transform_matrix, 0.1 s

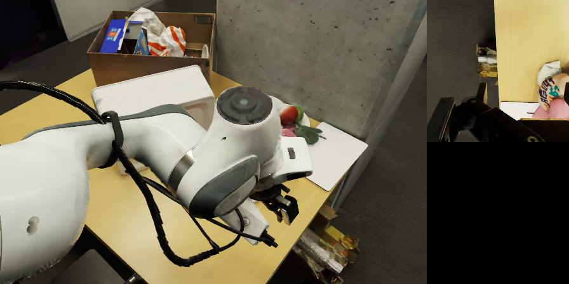R 580 -71 354, 27 0 -96, -2 100 -1, 88. Camera 223 -261 950, 51 47 -72, 68 -73 0
matrix: -0.962 -0.017 0.273 0.580 -0.018 1.000 -0.003 -0.071 -0.273 -0.008 -0.962 0.354; gripper: 0.088

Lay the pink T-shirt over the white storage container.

matrix: -0.931 0.067 0.359 0.653 0.095 0.994 0.062 -0.028 -0.352 0.092 -0.931 0.323
